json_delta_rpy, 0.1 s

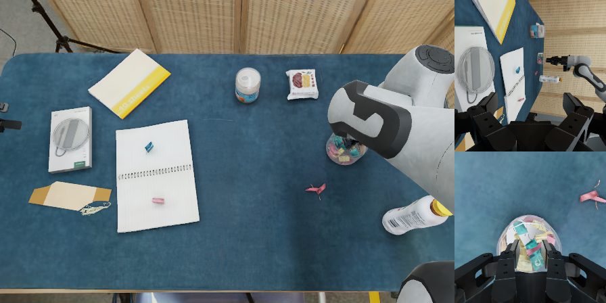R 578 -316 90, 0 2 -100, -42 91 2, 30. L 551 536 158, 7 -96 -26, 2 -26 97, 85. Camera 234 -14 824, 37 3 -93, 7 -100 -1

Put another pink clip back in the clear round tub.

{"right": {"position": {"x": -3.5, "y": 2.1, "z": 3.4}, "rotation": {"roll": -0.1, "pitch": 0.0, "yaw": 4.0}}}
